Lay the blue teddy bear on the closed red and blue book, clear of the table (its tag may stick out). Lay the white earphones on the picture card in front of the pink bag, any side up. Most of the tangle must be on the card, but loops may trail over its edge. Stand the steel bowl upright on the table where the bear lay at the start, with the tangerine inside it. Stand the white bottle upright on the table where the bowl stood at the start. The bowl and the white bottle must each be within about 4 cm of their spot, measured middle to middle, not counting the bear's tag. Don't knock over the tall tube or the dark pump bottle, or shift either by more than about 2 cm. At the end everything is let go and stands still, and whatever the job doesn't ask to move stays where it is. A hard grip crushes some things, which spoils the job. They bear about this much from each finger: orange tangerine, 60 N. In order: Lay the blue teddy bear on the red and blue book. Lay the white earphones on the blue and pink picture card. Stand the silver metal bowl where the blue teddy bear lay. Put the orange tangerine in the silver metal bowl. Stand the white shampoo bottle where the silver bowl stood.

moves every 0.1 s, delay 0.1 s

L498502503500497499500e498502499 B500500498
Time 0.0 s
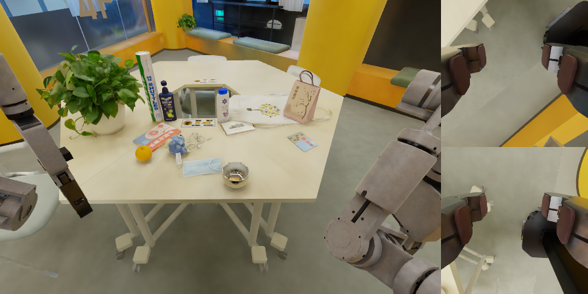C540 R611655322500600501500501400101e567609302 L393629344502600493574494433102e364587316 E500539

L491504513502490497500e491504495
L479508525504480495500e483508489
L461512534505472494500e476512484
L441514540507466495500e472513480
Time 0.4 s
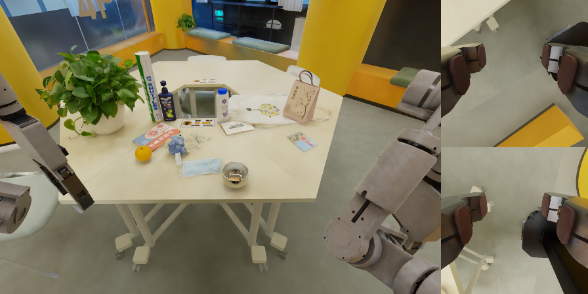C540 R611655322500600501500501400101e567609302 L386632352508600499586493449102e360590313 E500539

L420515540508462497500e469513476
L400514533509461500500e469512474
L387512521508463503500e471510473
L385509508507466505500e474507475
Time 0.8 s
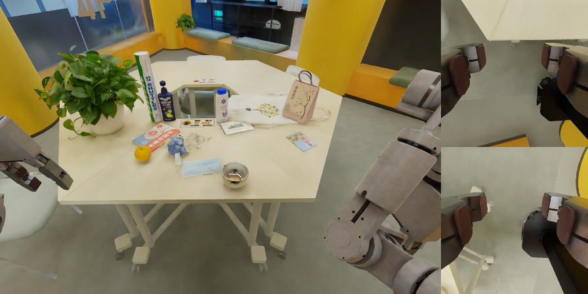C540 R611655322500600501500501400101e567609302 L350637368505599516600494502102e348595304 E500539

L395505496506471506500e478506478
L417502490504479505500e484504482
L450501491502487503500e490502489
L482500496501495501500e496501496
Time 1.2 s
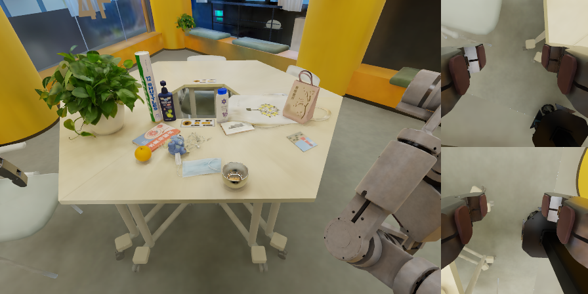C540 R611655322500600501501501400101e567609302 L310639368490597523592500538102e339597296 E500539

L498499499
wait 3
B502496495
B504491489
B506487485
